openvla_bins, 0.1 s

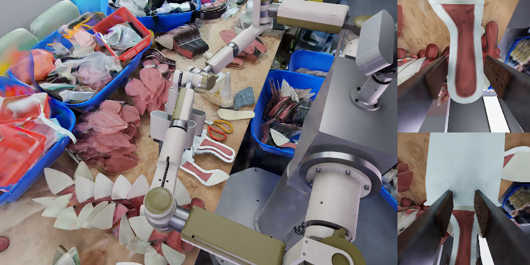R -72 56 1067, -15 85 51, 95 27 -15, 29. L -104 97 954, -13 85 51, 92 29 -25, 52. Camera 1073, 0 -58 -81

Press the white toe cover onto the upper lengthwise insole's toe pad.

128 129 129 128 128 128 87 128 128 128 128 128 128 78
